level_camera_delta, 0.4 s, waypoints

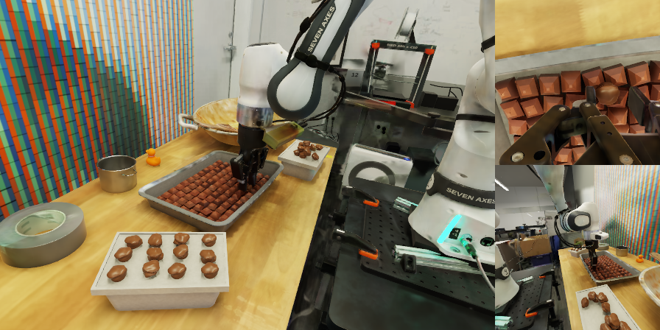R 35 369 655, 0 100 0, -57 0 -82, 35. Camera 414, 4 43 90, 100 -9 0

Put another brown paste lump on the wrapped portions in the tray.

R529433536500475499505
